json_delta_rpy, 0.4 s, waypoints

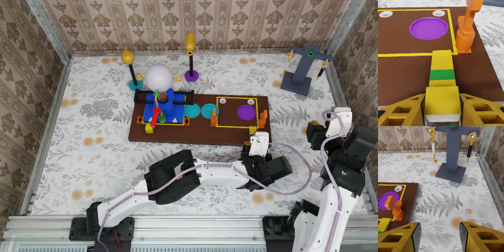R 254 -365 216, 91 0 -43, -1 -100 -1, 35. L 277 -200 42, 89 -9 -44, -8 -100 4, 26. Camera -171 2 959, 50 3 -87, 0 -100 -3

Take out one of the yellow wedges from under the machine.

{"right": {"grip": 0.39}, "left": {"position": {"x": -0.7, "y": 8.9, "z": -2.2}, "rotation": {"roll": 2.1, "pitch": -1.3, "yaw": 1.5}, "grip": 0.00}}
